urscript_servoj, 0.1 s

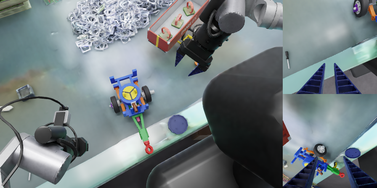R joints -55 -72 50 -106 -94 68 14, 355 -177 167, 5 33 -94, -87 -45 -20, 62. L joints -12 98 -20 -136 75 60 62, 283 301 172, 23 -11 -97, -42 -91 0, 23. Camera 92 151 918, 31 -17 -94, -48 -88 0
servoj([-0.9545, -1.2586, 0.8676, -1.8579, -1.6483, 1.1853, 0.2365]) # right
rq_move(101) # right
servoj([-0.2010, 1.7039, -0.3421, -2.3666, 1.3087, 1.0550, 1.0876]) # left
rq_move(199) # left

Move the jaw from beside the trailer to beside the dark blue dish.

servoj([-0.9286, -1.2749, 0.8387, -1.8562, -1.6331, 1.1985, 0.5026]) # right
rq_move(100) # right
